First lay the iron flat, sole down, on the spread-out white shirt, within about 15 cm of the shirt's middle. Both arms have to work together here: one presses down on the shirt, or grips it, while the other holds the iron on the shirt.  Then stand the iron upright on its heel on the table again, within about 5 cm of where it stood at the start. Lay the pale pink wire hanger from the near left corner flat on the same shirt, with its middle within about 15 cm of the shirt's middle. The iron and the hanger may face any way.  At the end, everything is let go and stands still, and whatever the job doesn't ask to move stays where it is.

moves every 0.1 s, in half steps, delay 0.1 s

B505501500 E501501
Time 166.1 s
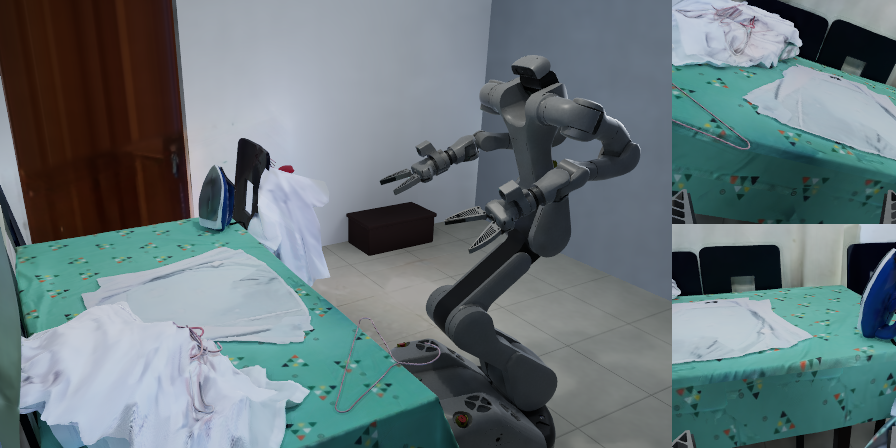C520 R549656781411537473471500596119e710613807 L587657658411537475462467587119e738613719 E500533

B510503500
B514504500
B518506500
B520507500
B520507500
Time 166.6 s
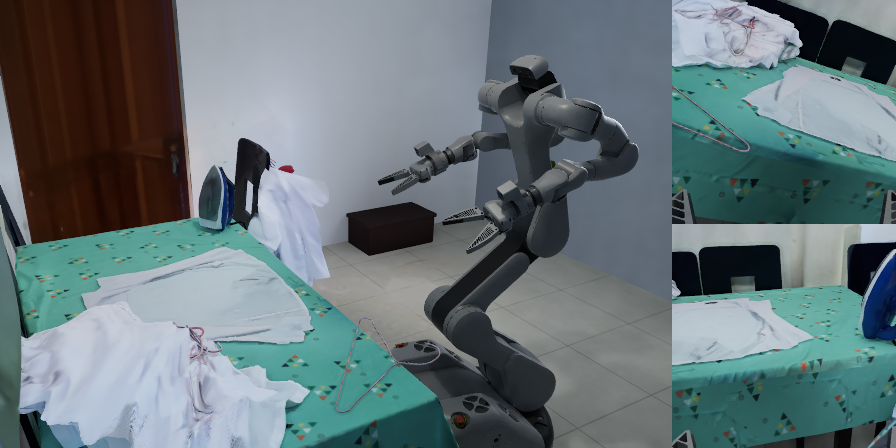C520 R547656780411537473471500596119e708613806 L584657657411537475462467587119e736613718 E500533

B521508500
B521508500
B521508500
B521508500
B521508500
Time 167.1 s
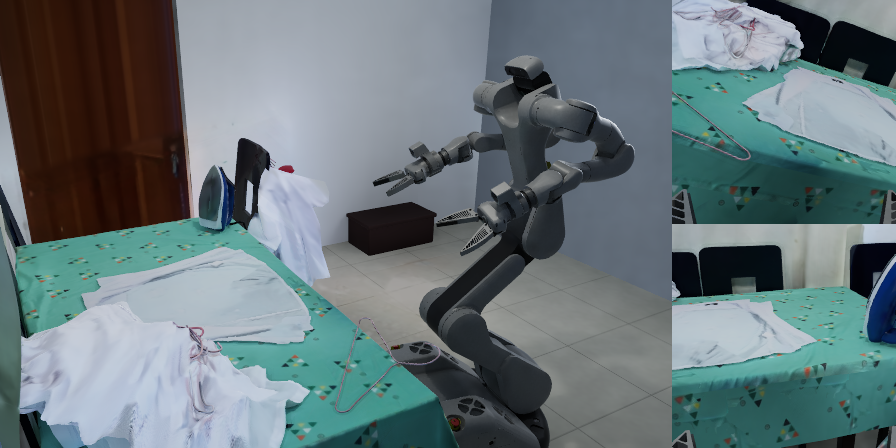C520 R542656776411537473471500596119e703613803 L579657654411537475462467587119e731613715 E500533

B520508500
B520508500
B520508500
B521507500
B521507500
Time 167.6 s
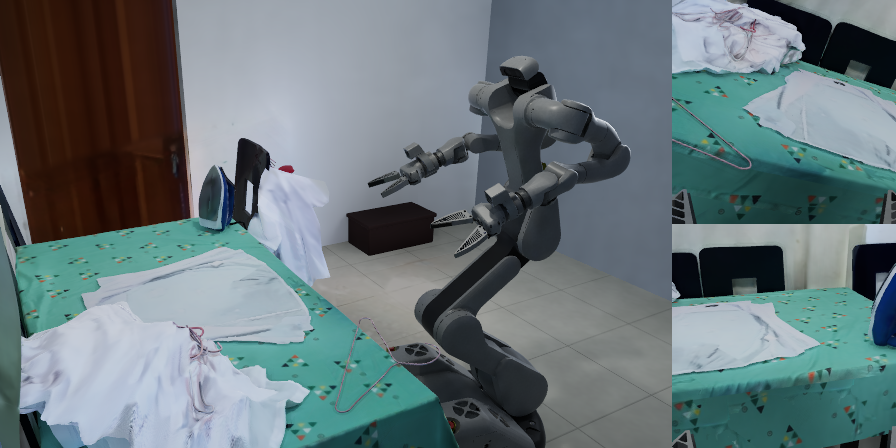C520 R537656773411537473471500596119e698613799 L575657650411537475462467587119e726613711 E500533

B521507500
B521508500
B521508500
B521508500
B521508500
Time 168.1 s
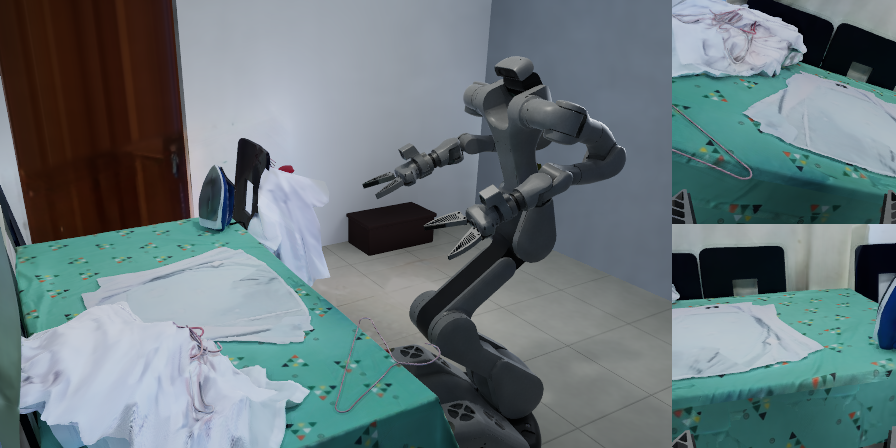C520 R532656769411537473471500596119e693613796 L569657647411537475462467587119e721613708 E500533

B521508500
B520508500
B520508500
B520508500
B521508500
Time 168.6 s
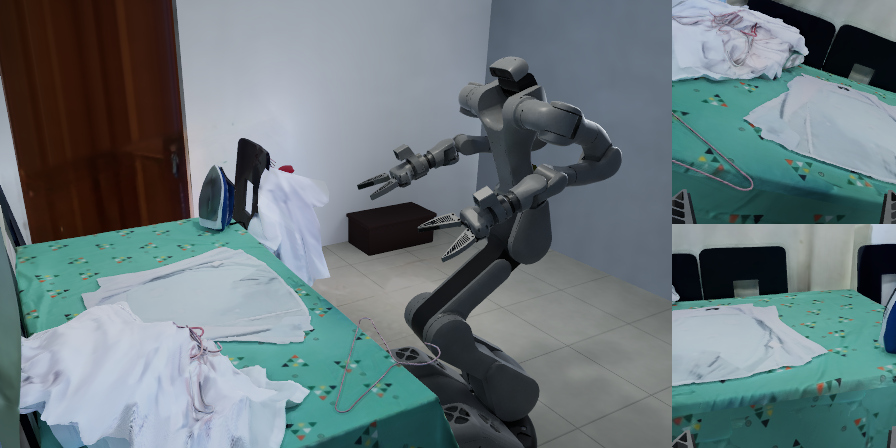C520 R527656766411537473471500596119e688613793 L564657643411537475462467587119e716613704 E500533

B521508500
B521508500
B521508500
B521508500
B521508500
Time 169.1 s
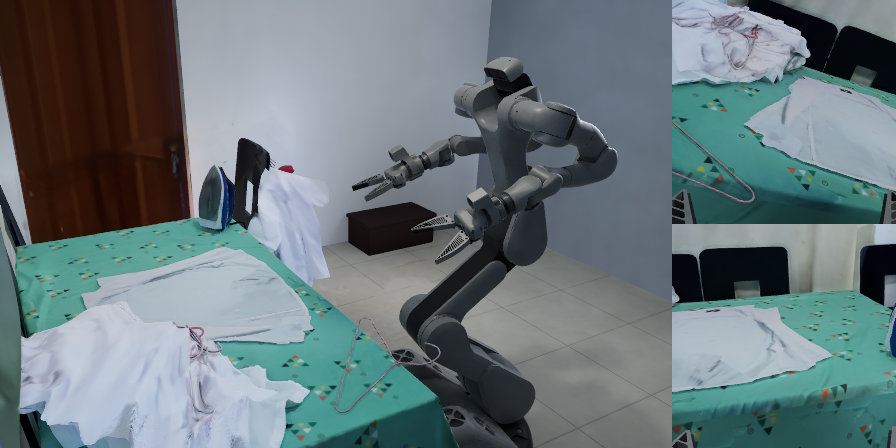C520 R522656762411537473471500596119e683613789 L559657640411537475462467587119e711613701 E500533

B521508500
B521507500
B520507500
B520507500
B520508500
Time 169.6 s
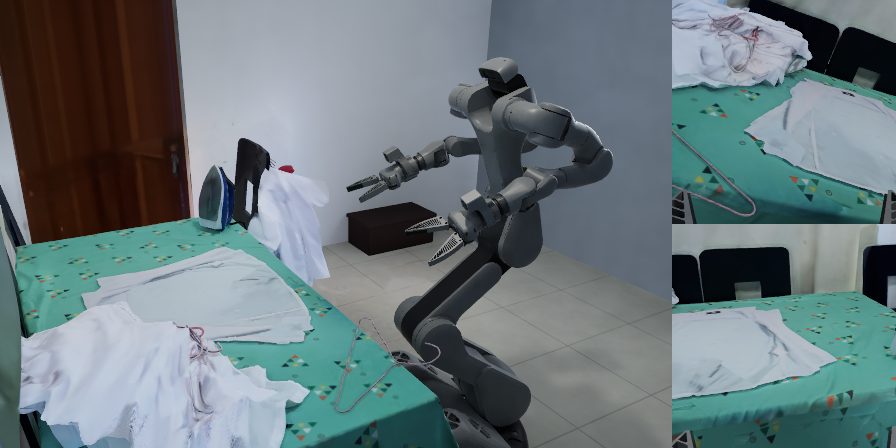C520 R517656759411537473471500596119e678613786 L554657637411537475462467587119e706613697 E500533

B521508500
B521508500
B521508500
B521508500
B521508500
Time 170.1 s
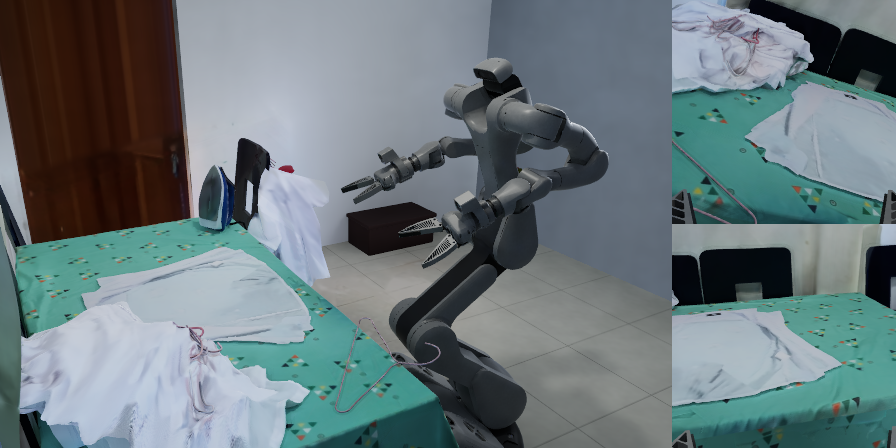C520 R512656756411537473471500596119e673613782 L549657633411537475462467587119e701613694 E500533

B521508500
B521508500
B521508500
B520508500
B520508500
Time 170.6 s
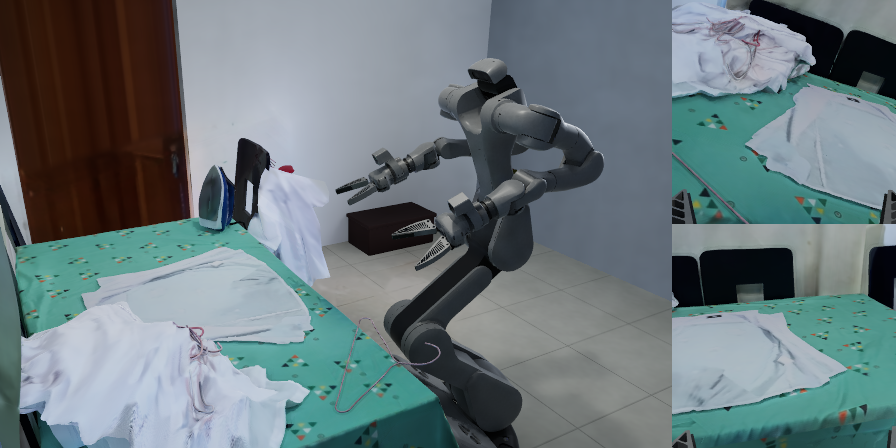C520 R507656752411537473471500596119e668613779 L544657630411537475462467587119e696613690 E500533

B520508500
B521508500
B516506500
B511505500
B507503500
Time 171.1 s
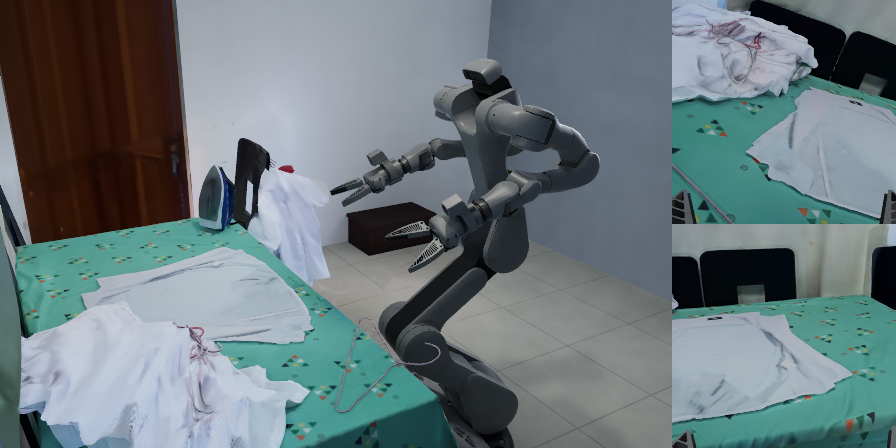C520 R502656749411537473471500596119e663614776 L540657626411537475462467587119e691613687 E500533

hold
hold
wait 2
R486502512500504500500 L482506497499500498494
R469504526499508502500 L462510495497502495494
R446510546497514503490 L429514493494504494483e452604423
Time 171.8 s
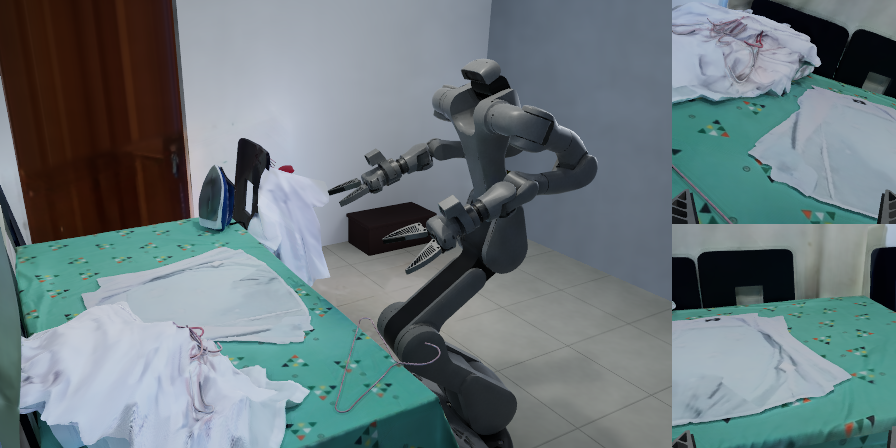C520 R499656750410536474472500596119e660616774 L537658625411539475462468587115e687618684 E500533

R430512560497516503490 L409516489492504493486e427624403
R414512570497520503487e427592492 L388518491490506491476
R405510573496522505492e416592495 L376518488490506491484
R400510574496522507487 L371516484488506490476
R400508574496522507491 L372518482488506490484
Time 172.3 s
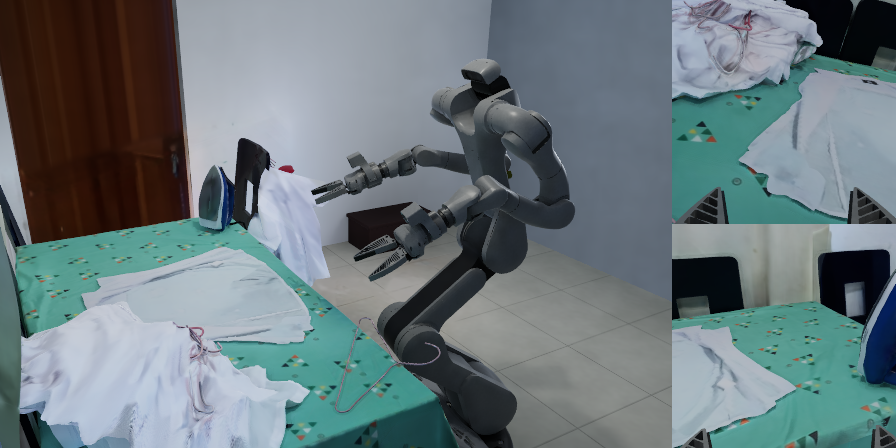C520 R481660767406533489488501599098e645635771 L514666622415545474461478590075e664645666 E500533

R400510576496524505487 L372518480488506490475
R400510576496522505492 L375518479489504488484e350534429
R400508576494522505487e395552489 L374518481489504488475
R402508575494522505491 L374518481488506490484
R402508575496522507487 L377522477489504488476
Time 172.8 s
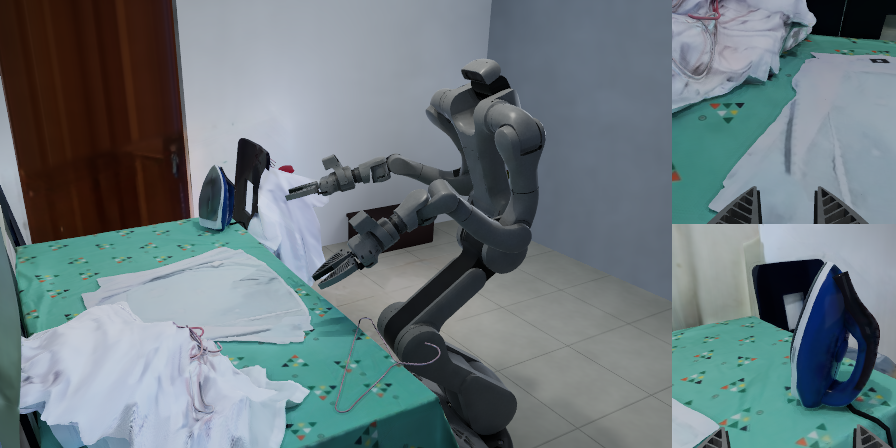C520 R457664787405529507509504600075e621650766 L484674618419552474464490593030e628655650 E500533

R400508574496522507492 L380524476489504488484
R400506576498524508488 L382528477490504491484
R398508574498524508492 L385534471492502493493
R409512560496522507489 L402536472
R421512547496524507493 L420532476
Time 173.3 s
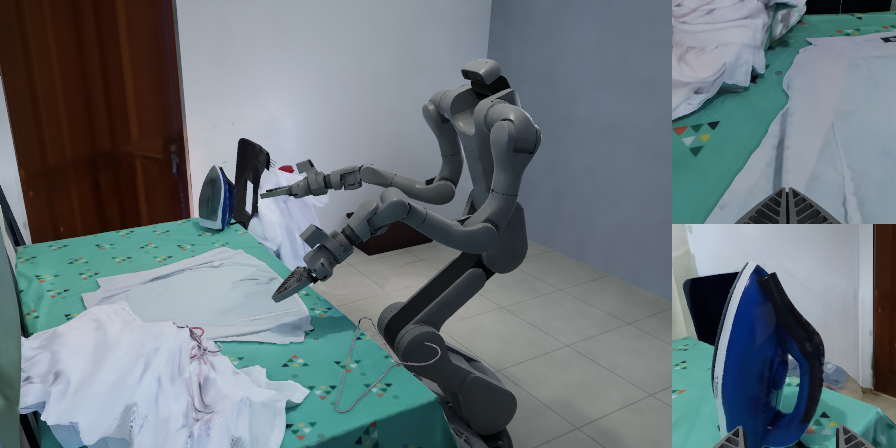C520 R433669805407526525528508596055e596656762 L456684613423558472466500594000e601651640 E500533

R438514533498520506493 L439528481
R449516518496516505500 L452524485
R466510509497510503500 L468514488
R476504503498508501500 L478508491
R487500502 L487502496
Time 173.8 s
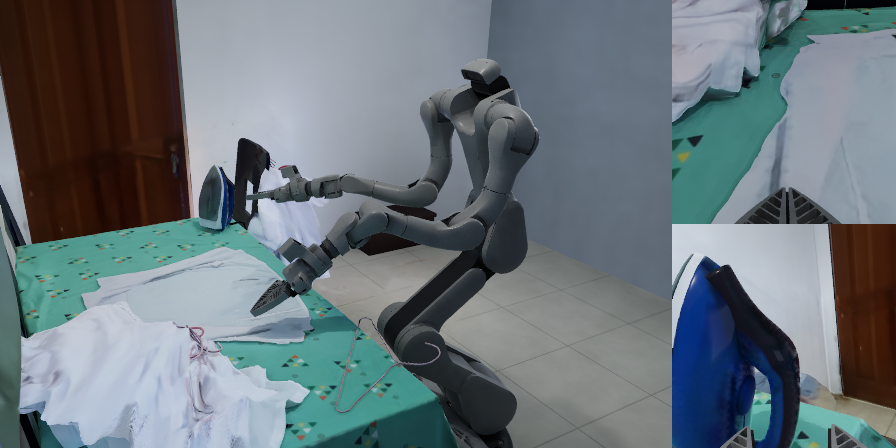C520 R421674813411523538541511590046e580655756 L444691609423558472466500594000e592647637 E500533

R493498496 L494498498
L498496499
Re504502507
Re504502507
hold
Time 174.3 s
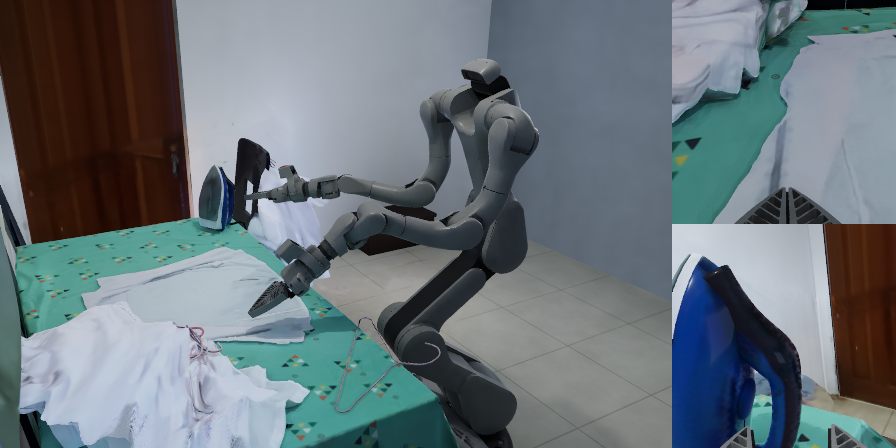C520 R420673813411523539543512590046e579655756 L443692609423558472466500594000e591646637 E500533

hold
hold
hold
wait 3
R488502505502498501500
R478504512502496501500
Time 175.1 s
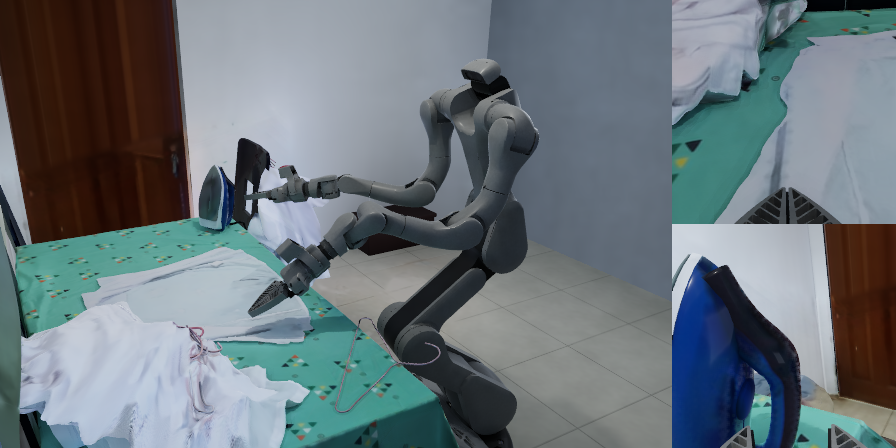C520 R420674813411523539543511590046e578655757 L443691609423557472466500594000e591646637 E500533

R461502517499494502500
R453500523499494502500
R449500524499494502500
R449498524501494502500
R447498522
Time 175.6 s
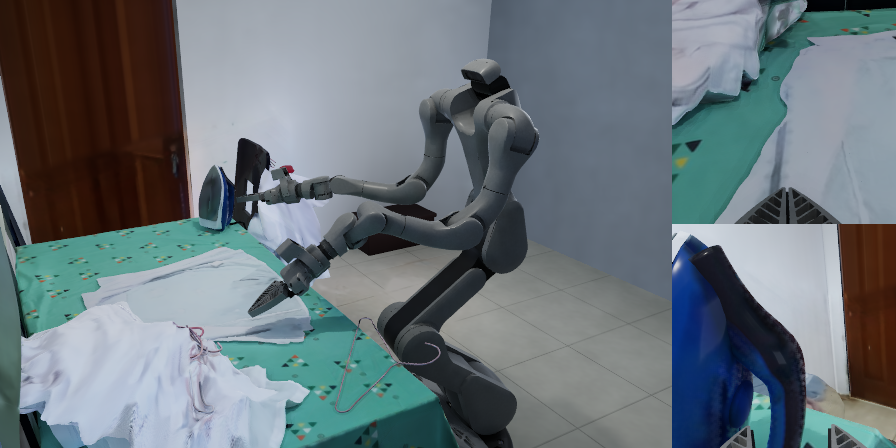C520 R411677817409523535538511592046e570653761 L443691609423557472466500594000e591646637 E500533

R447500522
R452498519
R461496517
R469494513
R474494511
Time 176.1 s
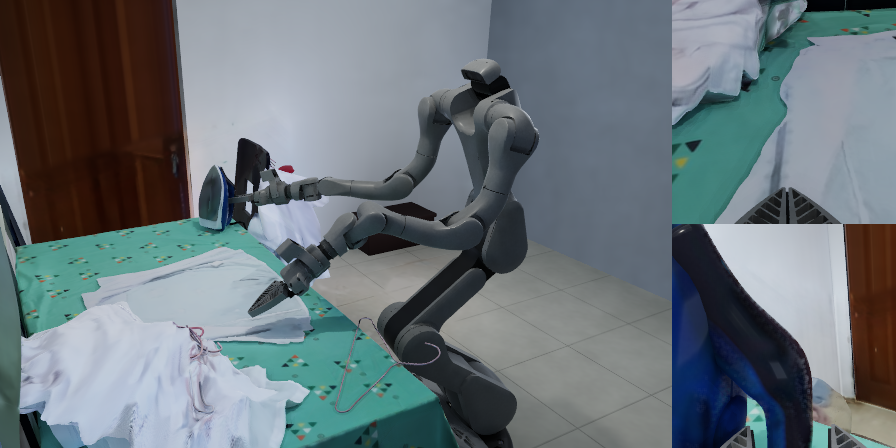C520 R400679821409523534537511592046e560650764 L443691609423557472466500594000e591646637 E500533

R481494509
R488492507
R493492504500500500460
R494492505500500500460
R497496503500500500467
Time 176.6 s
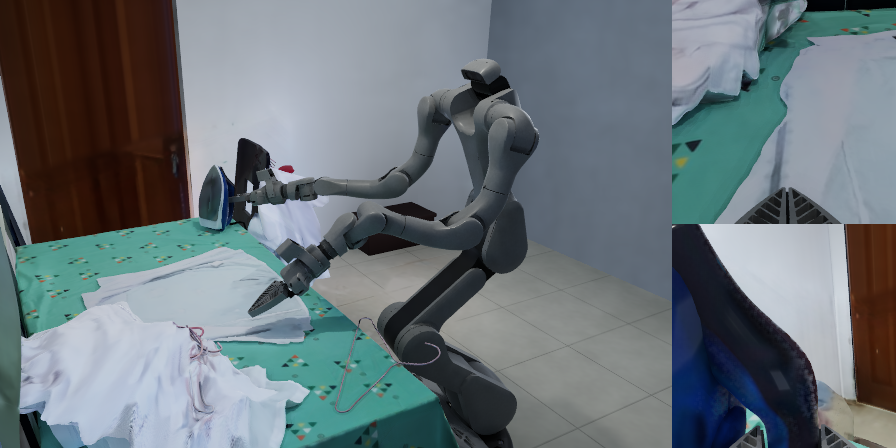C520 R397679822409522534537511592034e556648765 L443691609423557472466500594000e591646637 E500533

R499496504500500500467
R499496504500500500467
R499496504
R499496504
R499496502
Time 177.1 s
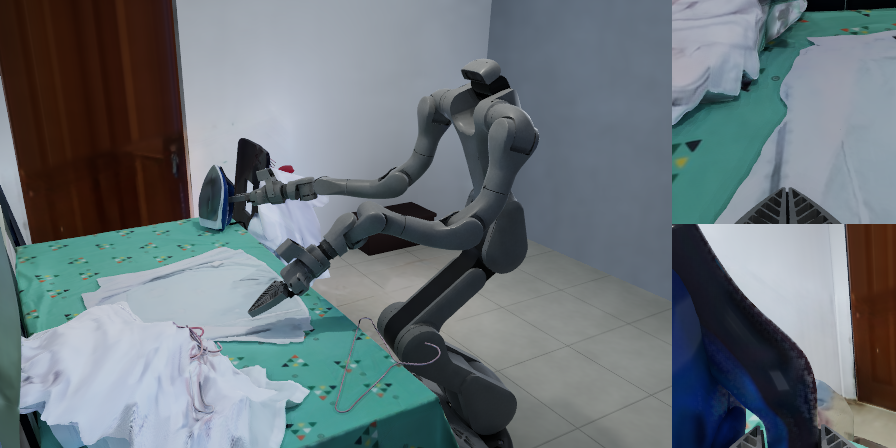C520 R397679822409523533537511592034e556648765 L443691609423557472466500594000e591646637 E500533

R499496502
hold
hold
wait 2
R498482499
R498468499 L500502500
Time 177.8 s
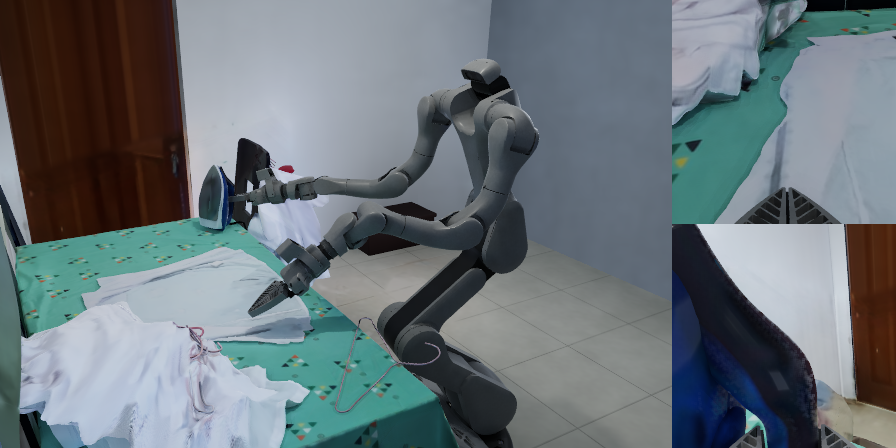C520 R397679822409523533537511592033e556648765 L443691609423557472466500594000e591646637 E500533

R501452490499502502490 L500504500
R503440478 L500504500
R504438447514494502490 L500506500
R504444424527484502490 L500506500
R511454401535480500490 L500508500
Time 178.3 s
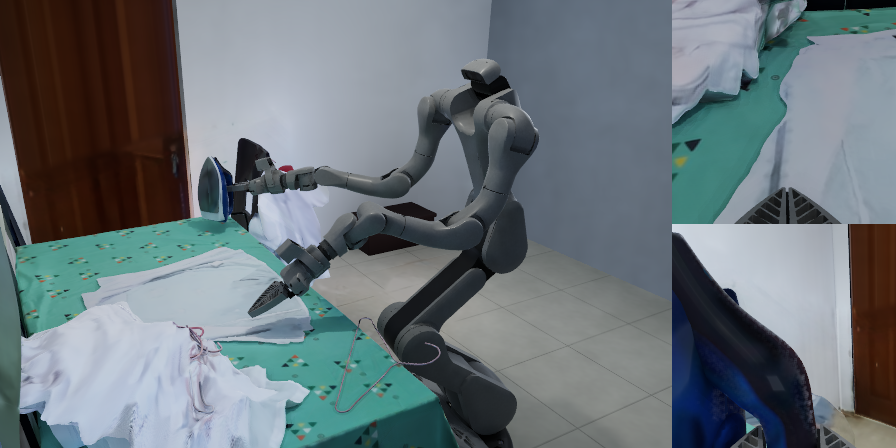C520 R397666816408520533535505594032e559650764 L443692609423557472466500594000e591646637 E500533

R517458390539480501490 L500508500
R518466378541478502490 L500510500
R520474385542480500490 L500510500
R518486384544478501490 L502510501
R518492384546476501490 L502508501
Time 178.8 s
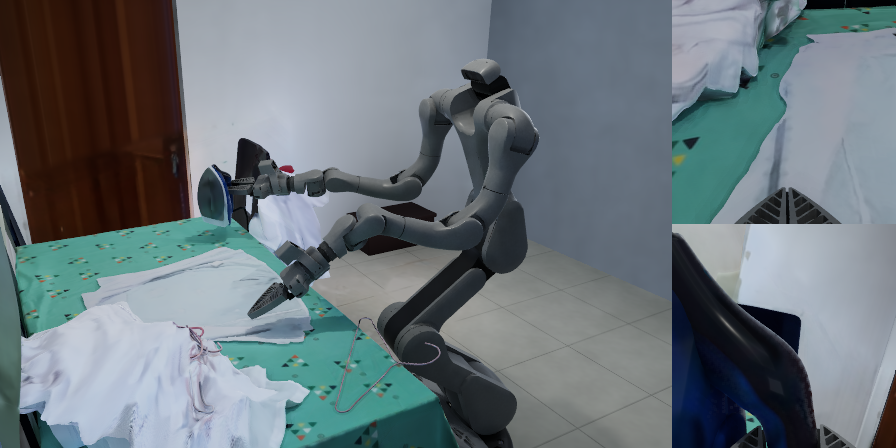C520 R401657787403510521517470594032e569653767 L442693609423557472466500594000e591646637 E500533

R518498384548476502490 L502510501
R516498384548476502490 L502510501
R516502384548476502490 L502510499
R516500386548476502490 L502510499
R516500386546476501490 L502512501
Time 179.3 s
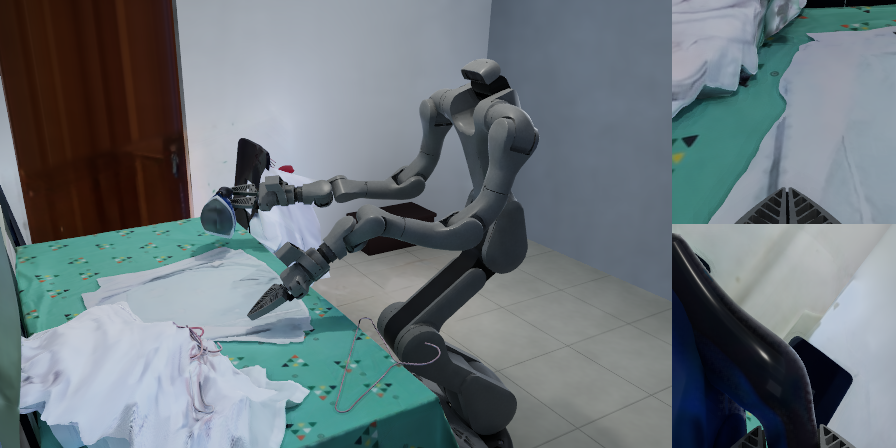C520 R405658756400505502498433575032e574654774 L442694609423557472466500594000e591646637 E500533

R513496387548478502490 L502512501
R512492385548478502490 L502510501
R512490385547478504490 L502510501
R509486388547476504490 L502510501
R509488388545476503490 L502510501
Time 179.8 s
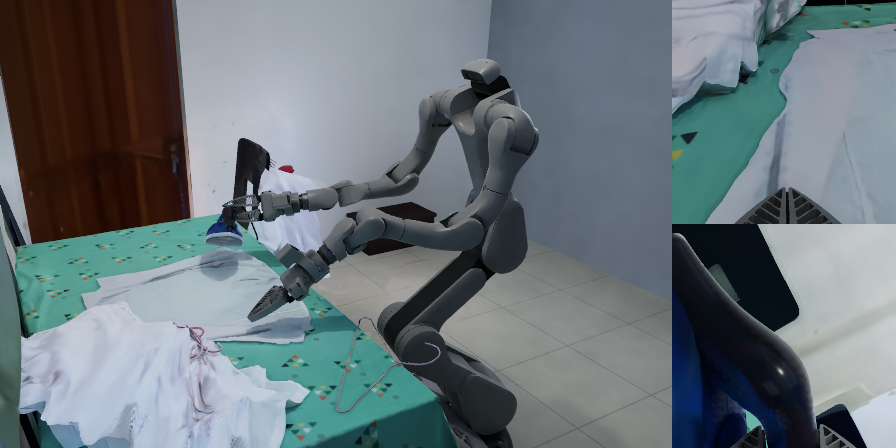C520 R410661725402509483485409538032e569652779 L442695609423557472466500594000e591646637 E500533

R508484390545478503490 L502510501
R506484389547478504490 L502512501
R505486389540480506490 L502512501
R502486390536482507490 L502510499
R504496384528488504490 L502510499
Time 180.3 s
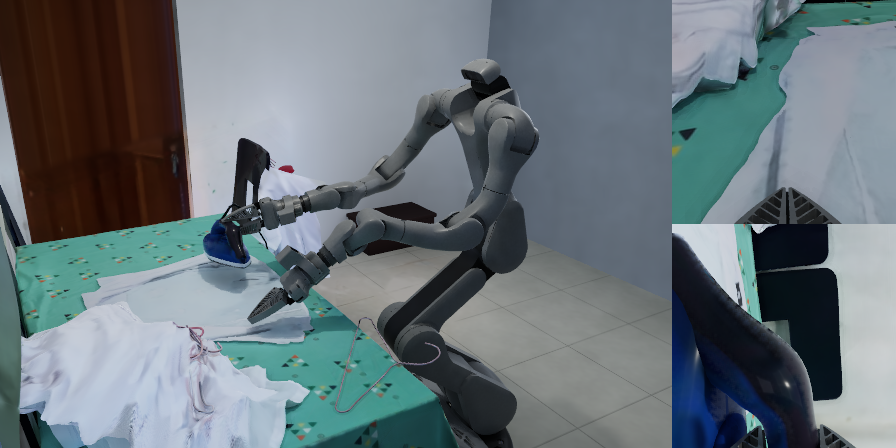C520 R415663694407519468482402495032e558648778 L442696609423557472466500594000e591646637 E500533

R506500378522490503490 L502510501
R505502393518492503490 L504510501
R505504407513492504490 L504510501
R503510430510494503490 L502510501
R503512440508496502490 L502510501
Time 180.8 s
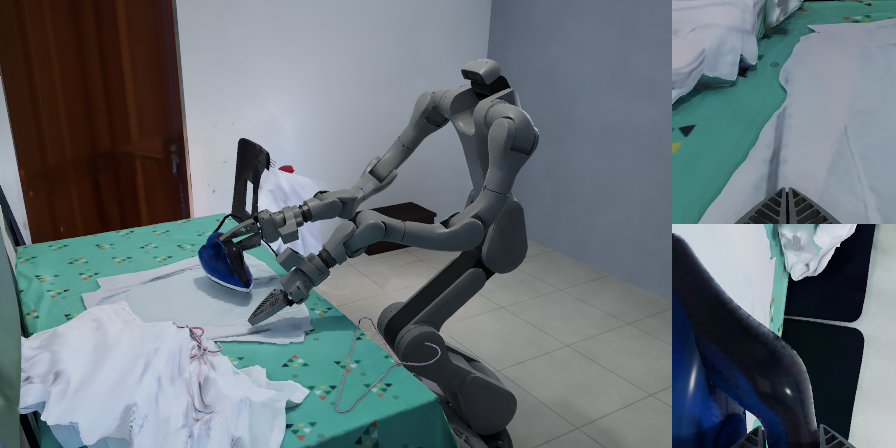C520 R417667669410524464484404475032e550645764 L442697609423557472466500594000e591647637 E500533

R503516461 L502508501
R503522478 L502506501
R501518490 L502508501
R505518489 L502506501
R505510491 L502504501
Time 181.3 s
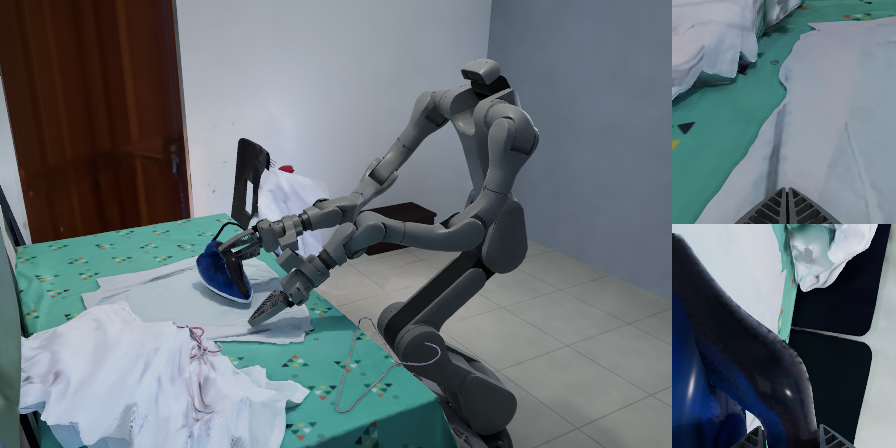C520 R417672664410525464485405473032e550645758 L442698609423557472466500594000e591647637 E500533

R504504493
R504500493
R504500493
R504500495
R504500495
R504502495
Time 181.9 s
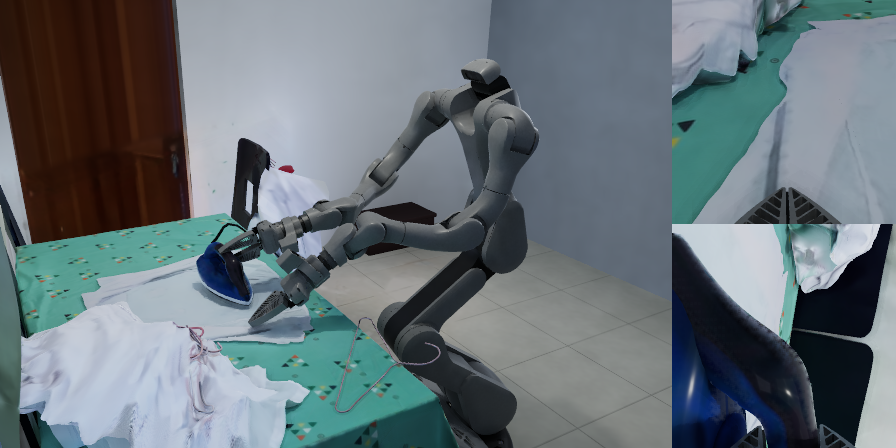C520 R417673663410524463485405473032e550645757 L443699609423557472466500594000e592647637 E500533

R503500497
hold
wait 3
R500502500 L500504500
hold
hold
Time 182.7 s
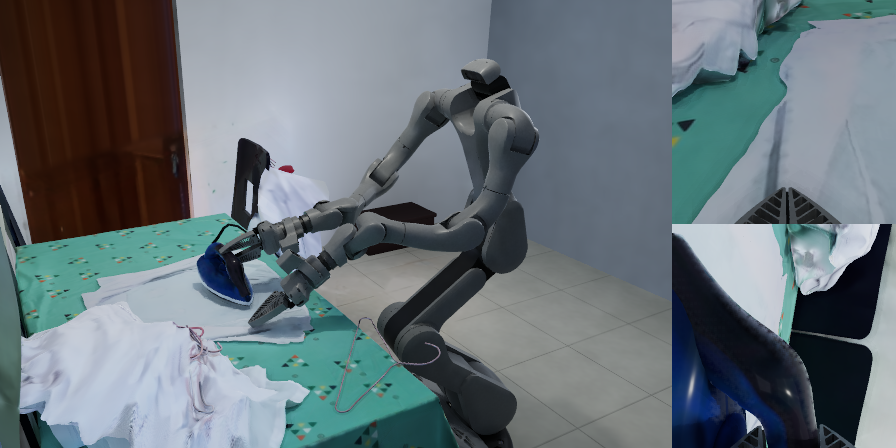C520 R418673663410524463485405473032e551645757 L443699609423557472466500594000e592647637 E500533

hold
R500516500 L500512500
R500518500 L500516500
R501516498 L500514500
R502514499 L502510501
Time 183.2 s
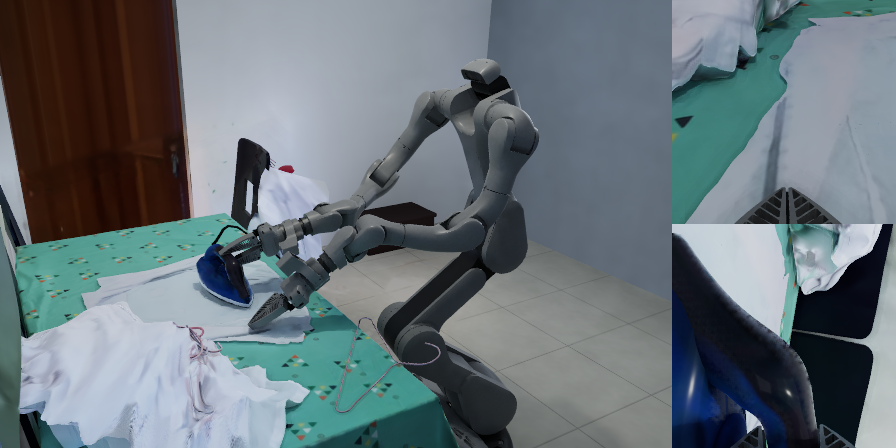C520 R417675663410523463486405473032e551645757 L442701609423557472466500594000e592647637 E500533

R502516501 L502508501
R502516501 L504508501
R502518501 L504508501
R504520501 L504508501
R504522501 L504510501
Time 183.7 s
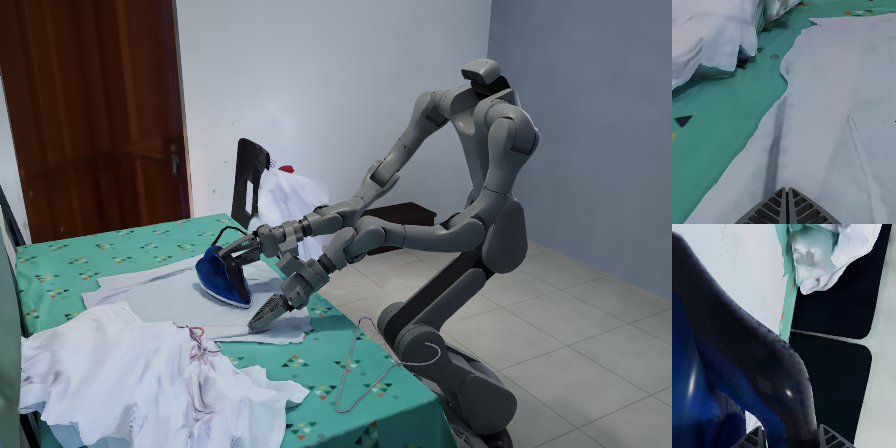C520 R417675662410522463487405473032e551645756 L442701609423557472466500594000e592647637 E500533

R504524501 L504510501
R504524501 L504510501
R506524502 L504510501
R506526502 L504510501
R506526502 L504510501
